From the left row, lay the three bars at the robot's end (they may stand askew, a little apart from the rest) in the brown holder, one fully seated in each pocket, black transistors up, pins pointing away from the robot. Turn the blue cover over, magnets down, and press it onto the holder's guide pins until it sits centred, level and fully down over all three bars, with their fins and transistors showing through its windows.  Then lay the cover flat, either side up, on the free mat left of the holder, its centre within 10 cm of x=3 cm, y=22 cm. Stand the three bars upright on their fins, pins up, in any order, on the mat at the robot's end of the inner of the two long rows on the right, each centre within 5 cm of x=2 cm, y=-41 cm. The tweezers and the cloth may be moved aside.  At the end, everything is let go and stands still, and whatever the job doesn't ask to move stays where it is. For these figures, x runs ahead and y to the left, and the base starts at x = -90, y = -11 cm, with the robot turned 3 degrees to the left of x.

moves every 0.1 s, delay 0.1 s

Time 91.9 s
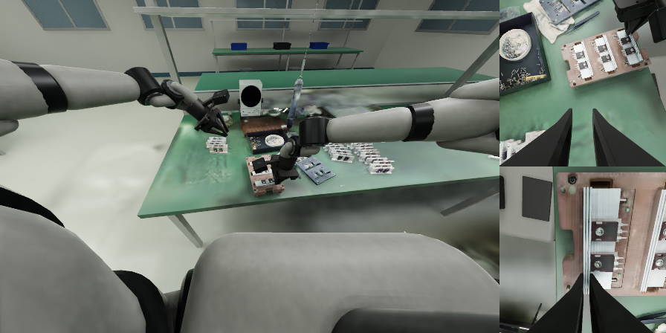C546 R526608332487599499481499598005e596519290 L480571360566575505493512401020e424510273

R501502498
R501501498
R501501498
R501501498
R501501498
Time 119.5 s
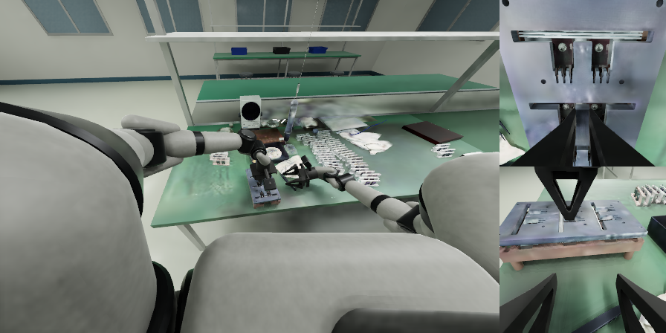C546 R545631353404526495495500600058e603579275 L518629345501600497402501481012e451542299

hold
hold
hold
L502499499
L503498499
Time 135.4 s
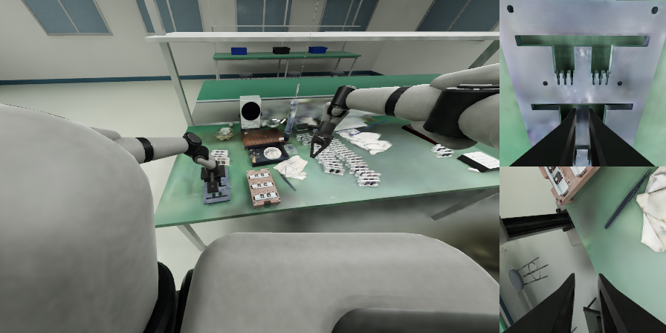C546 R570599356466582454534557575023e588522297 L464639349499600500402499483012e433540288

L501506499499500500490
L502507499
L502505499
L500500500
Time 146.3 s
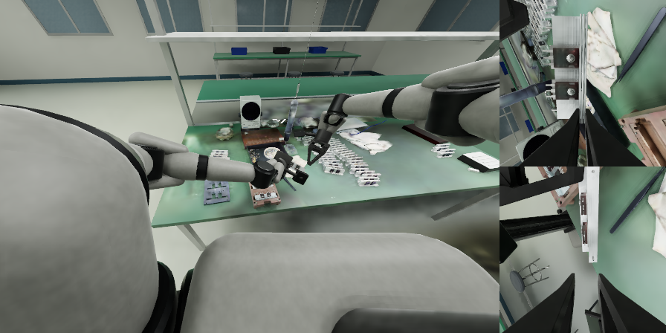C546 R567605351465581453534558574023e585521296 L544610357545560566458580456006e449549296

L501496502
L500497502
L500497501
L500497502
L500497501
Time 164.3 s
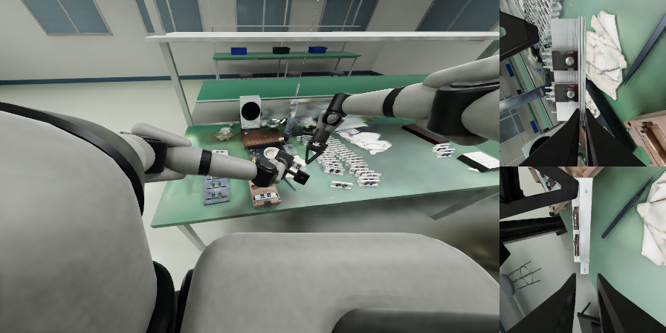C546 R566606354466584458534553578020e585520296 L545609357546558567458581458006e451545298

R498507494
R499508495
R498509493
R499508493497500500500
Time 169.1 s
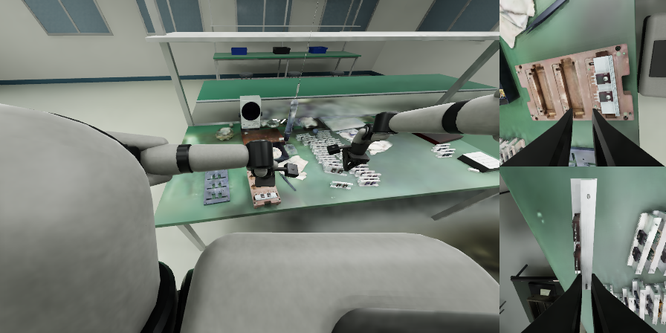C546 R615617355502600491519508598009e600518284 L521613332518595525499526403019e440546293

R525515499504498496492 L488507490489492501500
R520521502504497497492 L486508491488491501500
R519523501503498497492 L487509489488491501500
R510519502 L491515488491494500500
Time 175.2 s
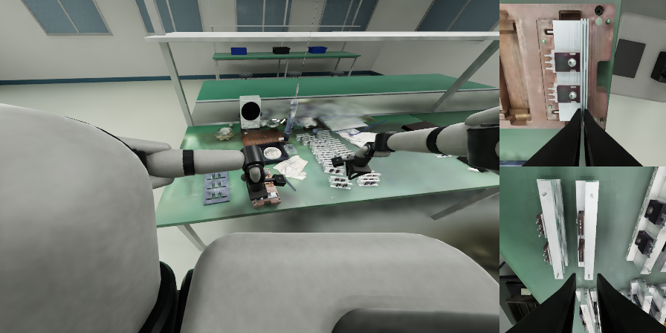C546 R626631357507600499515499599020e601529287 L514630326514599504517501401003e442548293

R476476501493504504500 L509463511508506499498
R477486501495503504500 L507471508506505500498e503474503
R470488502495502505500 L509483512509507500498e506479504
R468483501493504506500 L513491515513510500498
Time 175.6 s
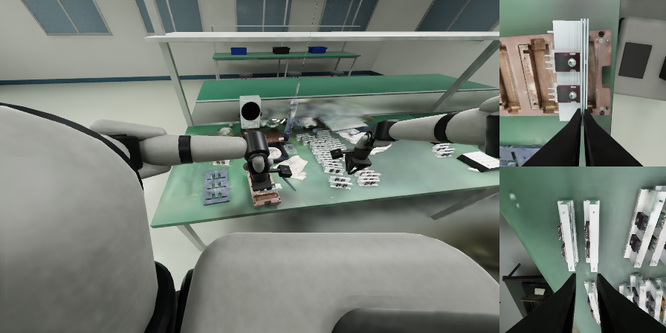C546 R619623356502600490521509597021e600523286 L517618329515598512510510401003e442540294

R477485503495503504500 L511493512511507500498
R474485505495502504500 L513491513511508500498
R469484501493504505500 L516492516514510500498
R476486503496503504500 L514492512510508499498
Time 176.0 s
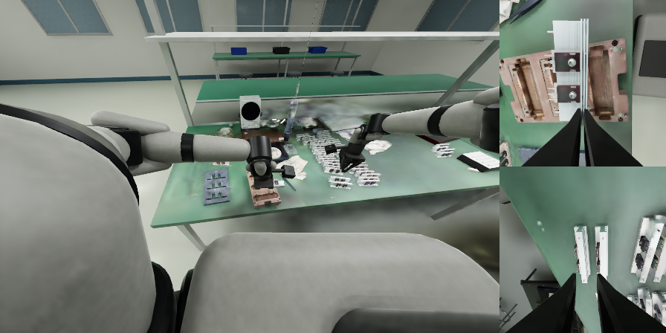C546 R610619356496598483525518595020e598522288 L521617333517596524500524403003e444538295

R474484504496502504500 L513492513511508499498
R470484500493504505500 L514492517514510500498
R477487502495503504500 L512494512510507500498
R473485504496502505500 L514492513511508499498
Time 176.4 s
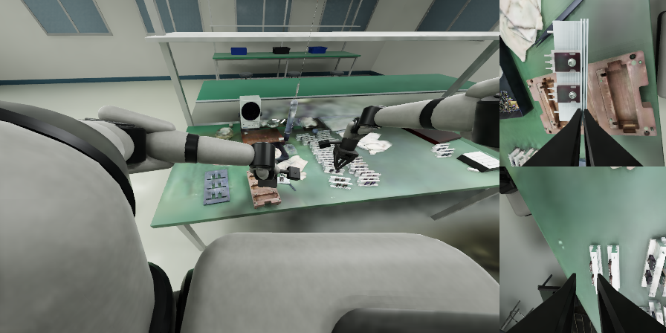C546 R601615356490596476528526592020e596520289 L526616338520591536488538408003e446536296

R470483501493504506500e495498505 L515492516515510499498
R479485502495503504500 L511493512511507500498
R477487502495502504500 L513493512510508500498
R470488497492503505500 L517491516514511499498
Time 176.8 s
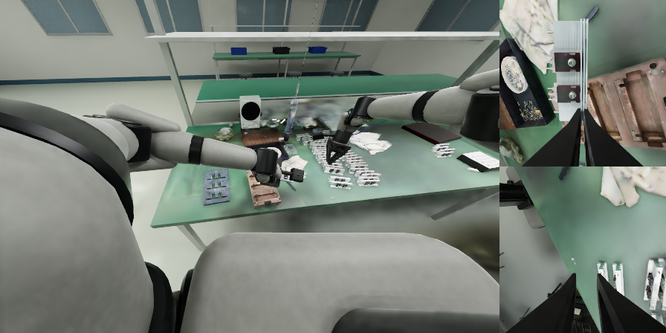C546 R591609357482594471531534589020e593520291 L530615342525585546479551417003e448536297

R476490499494502504500 L512492512511508499498
R475487502495503504500 L512492511510507500498
R473483501493505505500 L516491516514510500498
R479485502496504504500 L513492512511508499498
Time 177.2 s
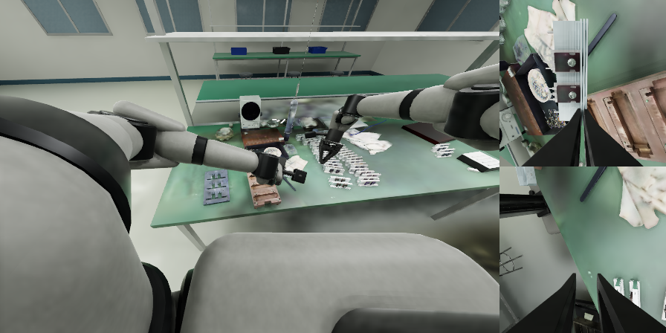C546 R582606356476589462532544584020e590520294 L535613347531577555470563429003e451535298

R477487502496502504500 L512493509509507499498
R478488501495503503500 L511493511510507500498
R478488501495503504500 L512493512510507500498
R482490501497501503500 L510493508507505499498
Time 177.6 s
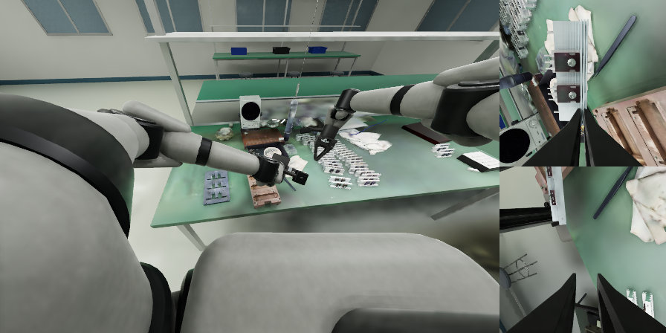C546 R574602356470585457533551579021e587520296 L539612351537569562464572441003e453535299

R489497499 L508494506506505499498
R492501497499501501500 L507494506506505500498
R493503496 L507494507506504500498
R493503496 L508493506506503499498
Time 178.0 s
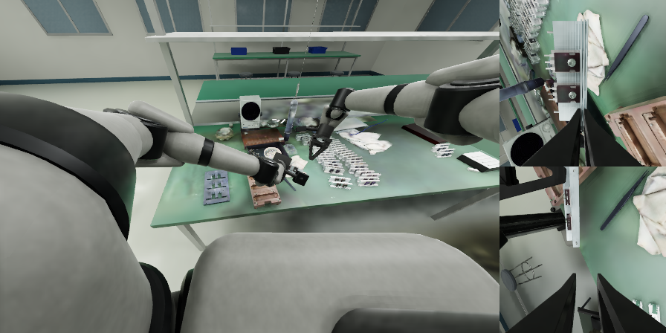C546 R568602355467584456533554578021e585520296 L542611354542564565460577450003e455535299

R495503496499501500500e496497500 L507494505505503499498
R496503496e495497501 L506496504504504500498
R495503498 L505496505504504500498
R494499501501500501500 L505496504504503500498
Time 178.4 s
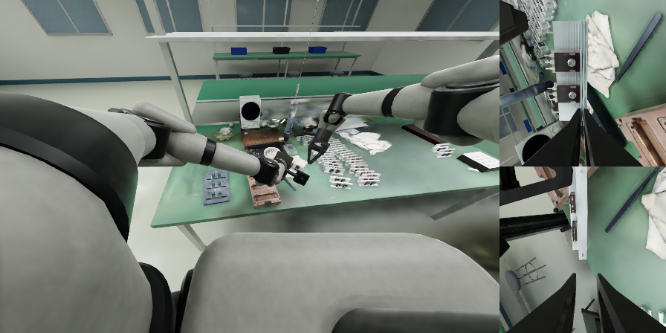C546 R567605353467583455534555576021e585521296 L543610355544561566459579455003e456535300

R496497501 L504495503503501500498
R498497500 L503495501
R498498500 L502496501
R498497501 L501496501
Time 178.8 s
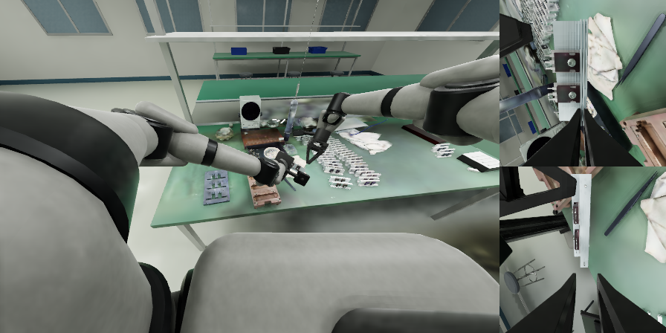C546 R566605353466583455534555576021e584520297 L545610356545560566458580457003e456535300

R499497501 L501496501
R500498501 L501496501
R500498501 L501497501
R500498500 L501498501
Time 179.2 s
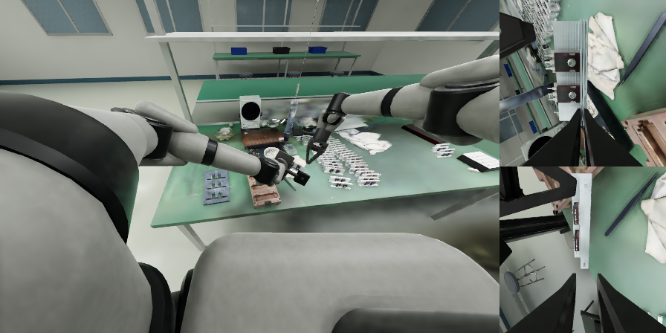C546 R566605353466583455534555576021e584520297 L545609356545559566458580457003e456535300

R500498500
R499498500
hold
hold
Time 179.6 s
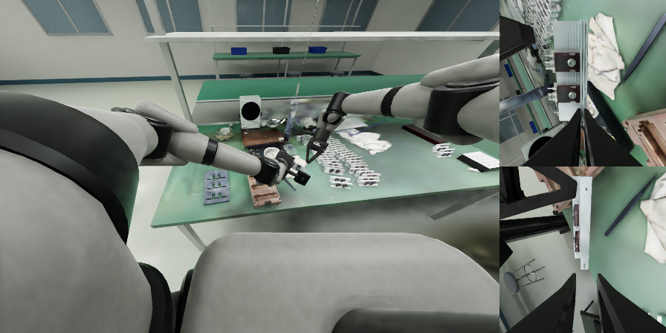C546 R566605353466583455534555576021e584520296 L545609356546559566458580458003e456535300

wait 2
R499502499
R499504497
R499503497
R500505496498500500500
R501507496
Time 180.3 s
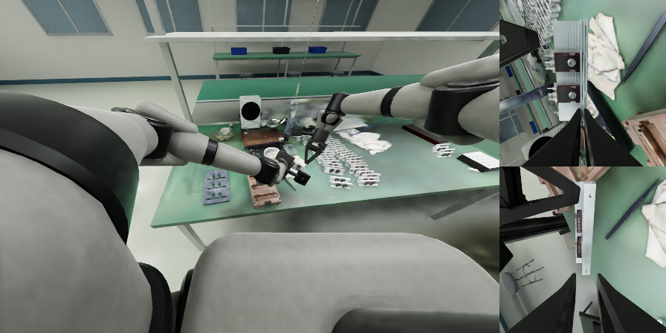C546 R565605353466583456533555577021e585520296 L545609356546559566458580458003e456535300

R501505496
R500507495
R500508495498501499500
R499507495
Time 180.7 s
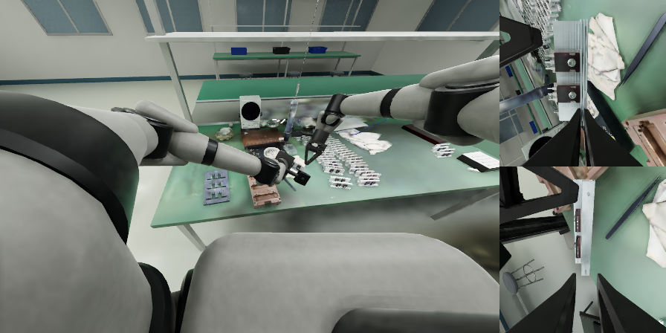C546 R565606352466583455533555577021e585521296 L545609356546559566458580458003e456535300

R500507494
R497508494
R498507495
R500507495
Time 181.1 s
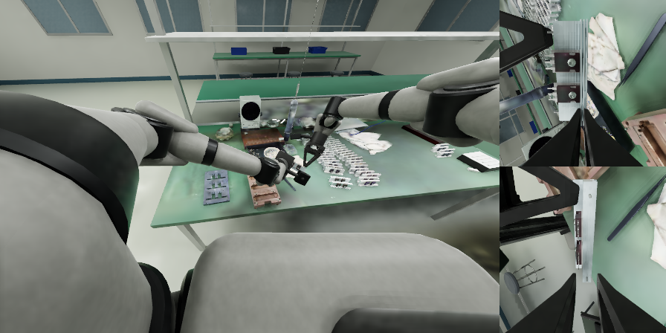C546 R563608351466582455533556576021e585521297 L545609356546559566458580458003e456535300

R500508495498500500500
R500507495e495501502
R501505496e495500502
R500502499
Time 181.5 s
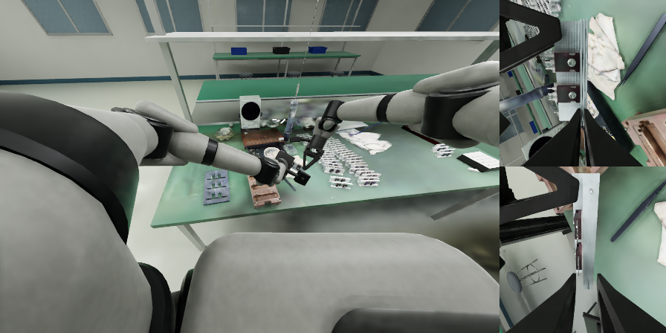C546 R564612348466581452534558574021e584522297 L545609356546559566458580458003e456535300

R499498502501500500479
R500499501500500500479
R500499501500500500491
R500499501500500500492
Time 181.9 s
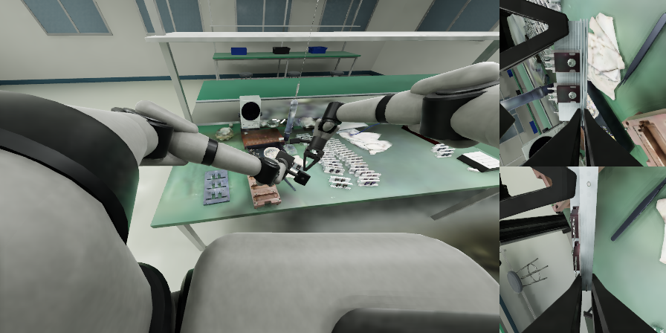C546 R564612349466581453534557575009e584522297 L545609356546559567458580458003e456535300

R500499501500500500492
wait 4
L500500499500500500518
L500500499500500500518
L500499500500500500515
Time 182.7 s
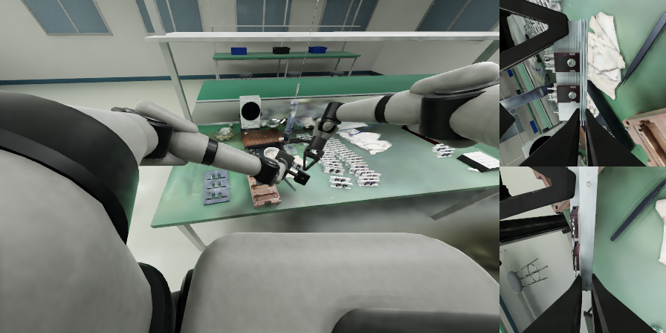C546 R564612349466581453534557575008e584522297 L545609356545559567458580458012e456535300

hold
hold
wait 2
L498497497
L496495495
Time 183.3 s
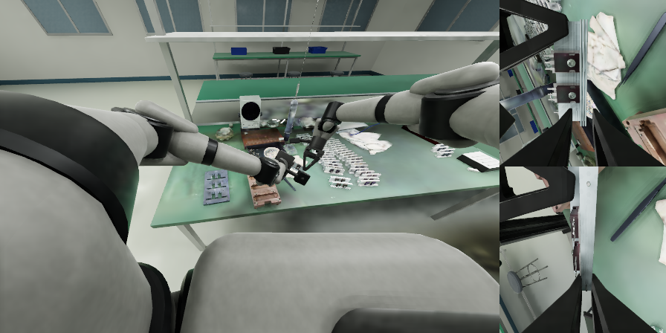C546 R563611349466581453534557575009e584522297 L545609356546559567458580458020e456535300

R511501501502499498492 L493491492
R523503503505497496492 L486491492
R535505505508496494492 L486491492
R543505506509496493492 L486493494
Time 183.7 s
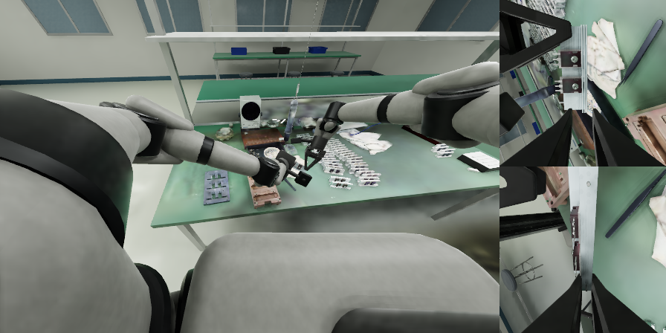C546 R567612350469584455532554578009e585522296 L544605352547558566458581459020e454532299

R538504505508496494492 L488495495
R536503506508495494492 L487495496e487496493
R537504506508495493492 L486495495e486497493
R537503506508496493492 L485497496
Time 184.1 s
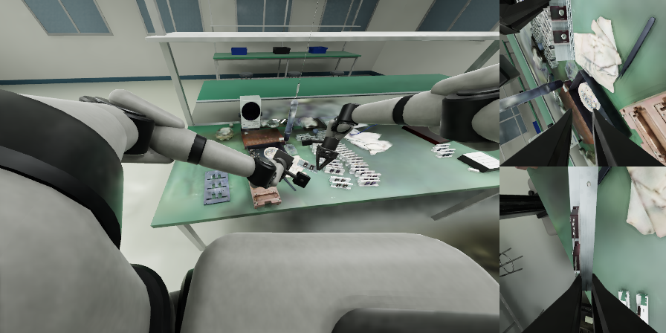C546 R583615353480591464530541586009e589521293 L540602349547558566458581459020e450529296

R538504506508496493492 L485496497
R540504506509495493492 L486495497
R539504505508496493492 L486496497
R541505504508497493492 L486496497
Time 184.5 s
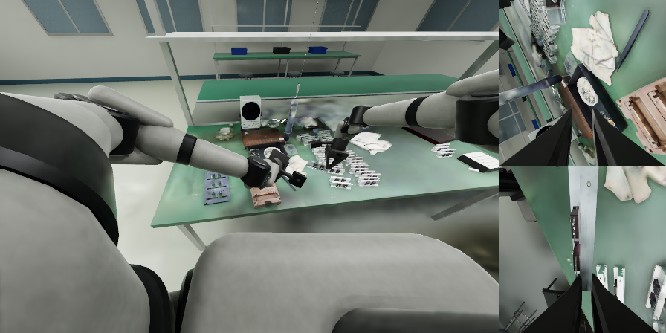C546 R595616355488596473527529592009e592521291 L537601348546558567458581459020e447528294

R541505506509496494492 L486495496
R539506504508496494492 L487495496
R540507502507496493492 L486495497
R540507503507496493492 L487495496
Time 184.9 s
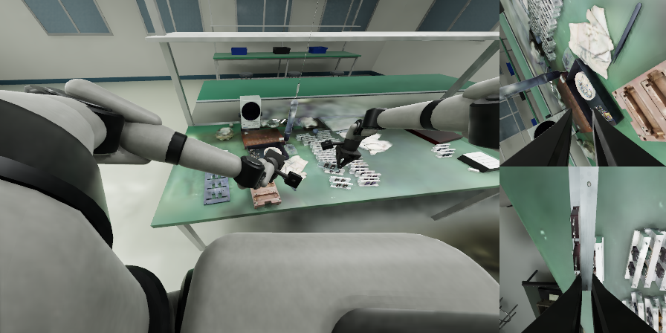C546 R609617359497599484523516596009e595521289 L532599346546559567458580458020e444525291

R538507504507496494492 L487494497e487496490
R536514504507497494492e510512497 L487494496e487496489
R533519504507497494492e508516500 L486497495
R527522503506497496492 L487497496
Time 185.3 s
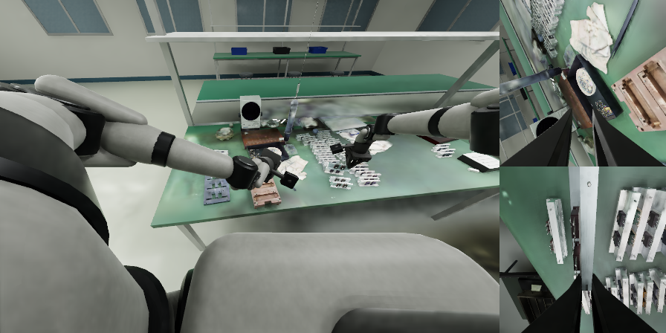C546 R623620362506600495518504598009e598524289 L529597344546558567458581459020e440523288

R517514500502498497492 L491498498
R506514501 L493498498
R497515505 L493498498
R498516505 L492498498
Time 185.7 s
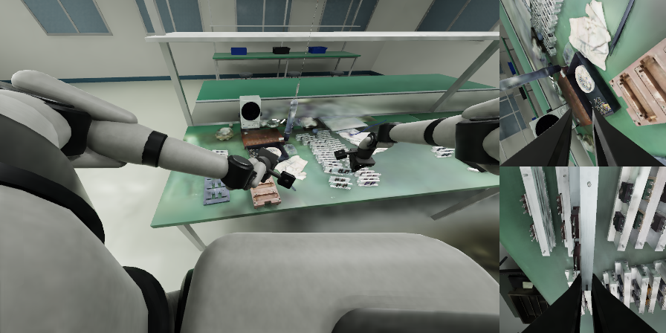C546 R630626362510600498516501599009e598529290 L526596343546558567458581459020e438522286

R500517501 L492498499
R501512501 L495498498
R500508503 L496499498
R500508502 L495500498
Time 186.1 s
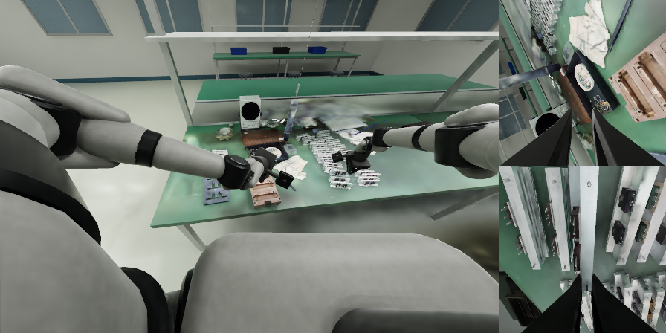C546 R629632363509600498516501599009e596534292 L524595343546558567458581459020e437520284

R500508502 L495499499
R500509501 L495499499
R500507502 L496499499
R500504501 L497500499
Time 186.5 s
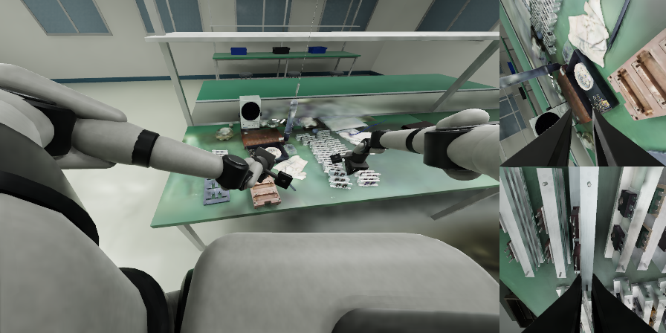C546 R629634363510600498516501599009e595536294 L523595343546558567458581459020e436520284

L497500499
L498500499
L498500499
hold
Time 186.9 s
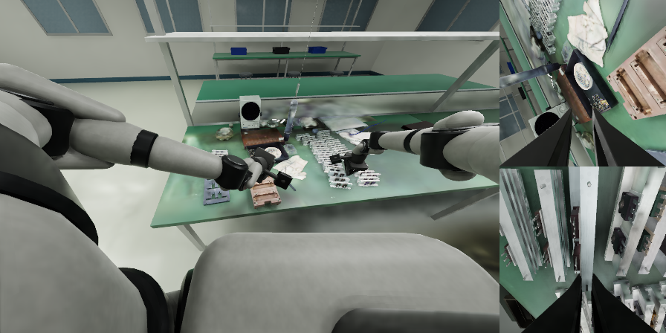C546 R629635364509600498516501599009e594537294 L523595342546559567458581458020e436520283

hold
hold
hold
R500502500501500500492
R501504500
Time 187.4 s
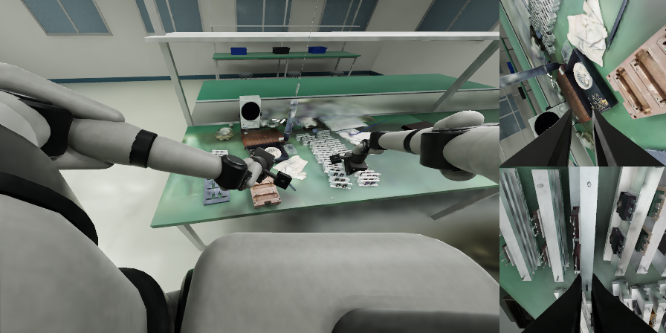C546 R629635364510600499516499599009e594537294 L523595342546559567458581458020e436520283

R501506499
R501507499500499501492
R499505501
R499504501
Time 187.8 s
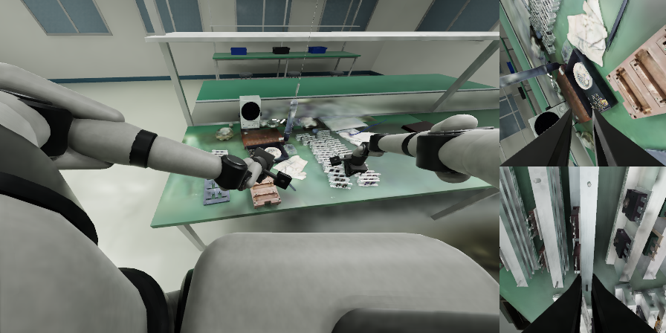C546 R630638363509600499515499599009e594539294 L523595342546559567458581458020e436520283

R499504501
R499505500
R498505499
R500500500
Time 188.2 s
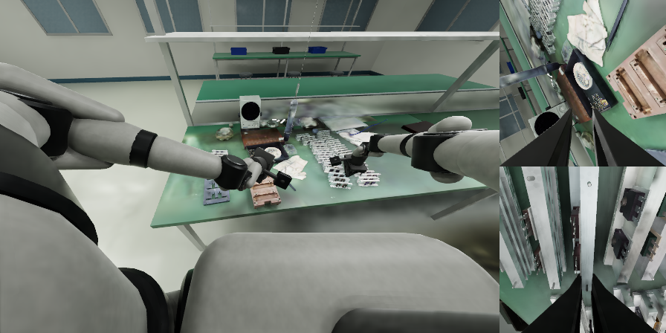C546 R630638364509600500515499599009e593540295 L523595342546559567458581458020e436520283

hold
hold
hold
R499501499500500500514
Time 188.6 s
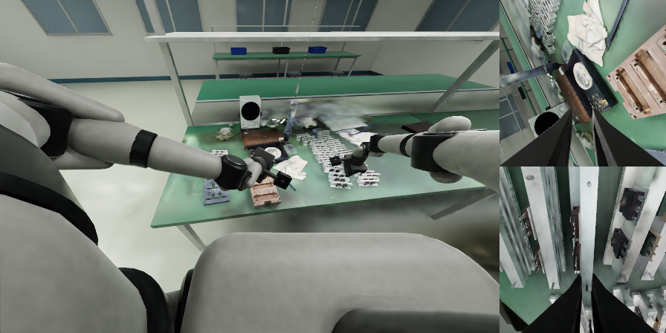C546 R630638364509600500515499599009e593540295 L523595342546559567458581458020e436520283

R499500499500500500514
R500500500500500500512
hold
hold
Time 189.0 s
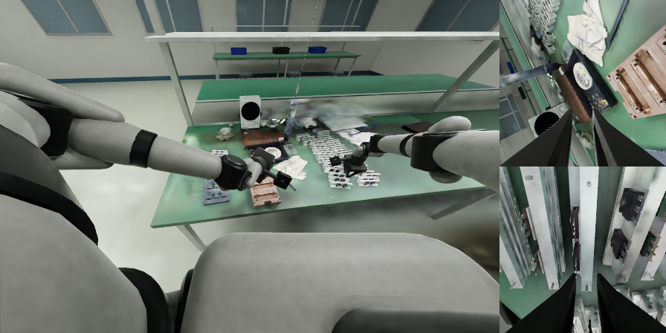C546 R630638364509600500514499599021e593540295 L523595342546559567458581458020e436520283

hold
hold
R500485500
R500473500
R503461495
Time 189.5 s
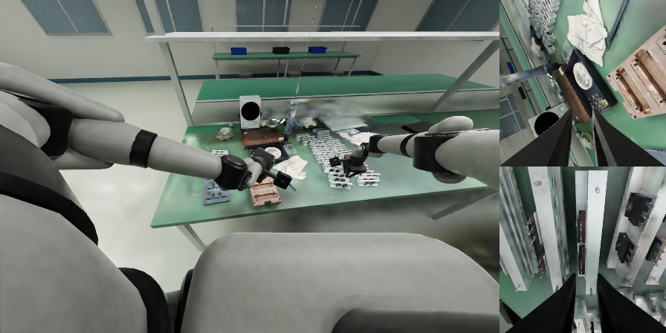C546 R629637363509600499514500599021e595538294 L523595342546559567458581458020e436520283

R507457489
R509456478
R508454472
R507468483
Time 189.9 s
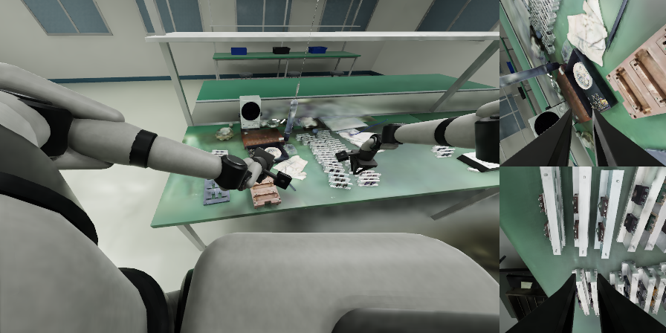C546 R629623356509600498513501599021e601525286 L523595342546559567458581458020e436520283

R506483498
R501497502
hold
hold
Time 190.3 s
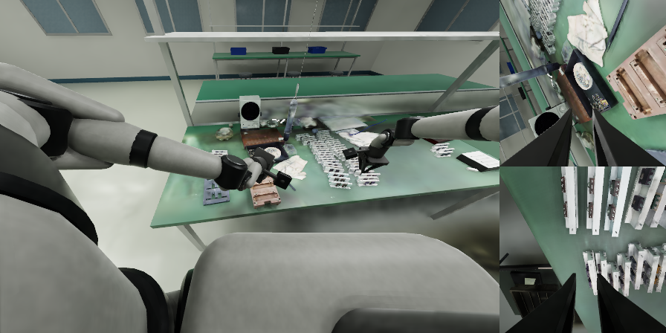C546 R631617353509600499514500599021e604519281 L523595342546559567458581458020e436520283

hold
hold
hold
hold
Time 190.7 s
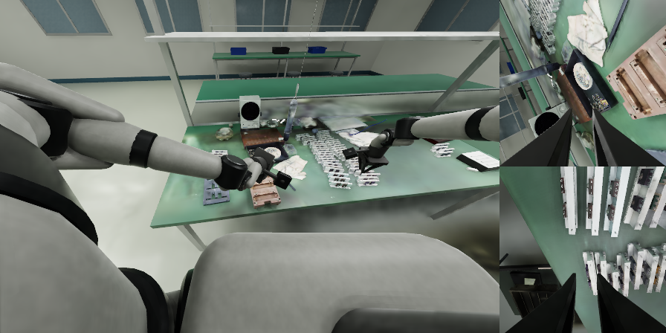C546 R631617354509600499514499599021e604519281 L523595342546559567458581458020e436520283

hold
hold
hold
hold
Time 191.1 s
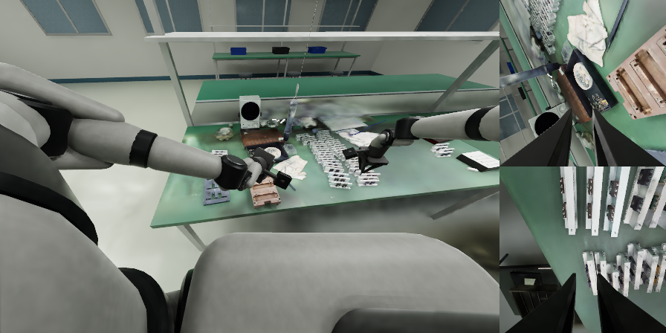C546 R631617354509600499514499599021e604519281 L523595342546559567458581458020e436520283

hold
hold
hold
hold
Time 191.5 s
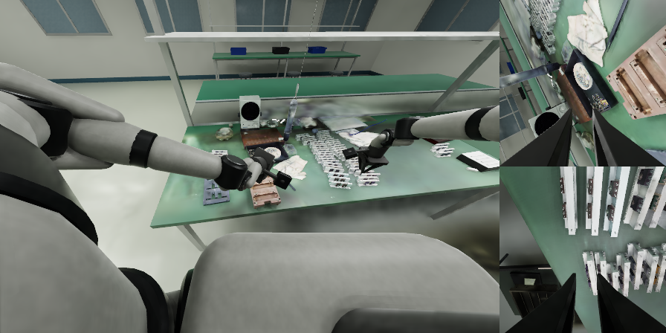C546 R631617354509600499514499599021e604519281 L523595342546559567458581458020e436520283

done
